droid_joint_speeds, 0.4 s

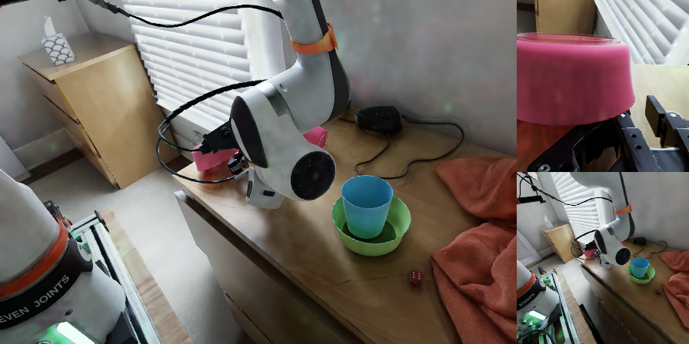R joints -3 31 -4 -142 94 112 -5, 418 162 27, 20 90 -40, 97 -13 19, 24. Camera 124 -398 450, 38 69 -62, 79 -59 -16

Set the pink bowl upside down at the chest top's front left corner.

[0.09, -0.17, -0.07, -0.09, -0.09, 0.33, 0.42, 0.73]
